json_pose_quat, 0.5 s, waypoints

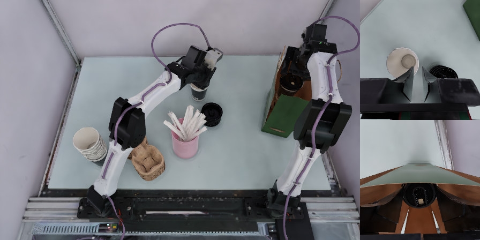R 473 -421 199, 52 -18 -84, -31 -95 1, 70. L 483 -76 151, 53 -52 -67, -71 -71 0, 18. Camera -171 7 957, 50 3 -86, 1 -100 -3
{"right": {"position": [0.473, -0.421, 0.199], "rotation": [0.050, 0.946, -0.151, 0.281], "gripper": 0.070}, "left": {"position": [0.483, -0.076, 0.151], "rotation": [0.154, 0.843, -0.349, 0.378], "gripper": 0.018}}

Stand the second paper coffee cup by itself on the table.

{"right": {"position": [0.476, -0.421, 0.181], "rotation": [0.050, 0.947, -0.150, 0.279], "gripper": 0.068}, "left": {"position": [0.495, -0.087, 0.114], "rotation": [0.153, 0.844, -0.350, 0.377], "gripper": 0.014}}
